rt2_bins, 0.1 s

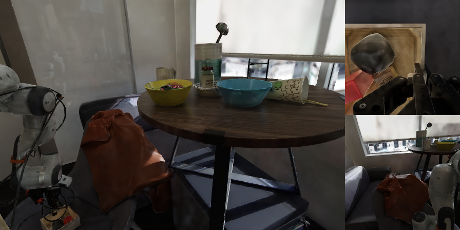R 274 359 -601, -20 3 -98, 3 100 2, 6. Camera 67 -609 209, 75 56 -36, 58 -81 -5

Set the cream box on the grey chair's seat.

0 128 128 128 128 128 128 254
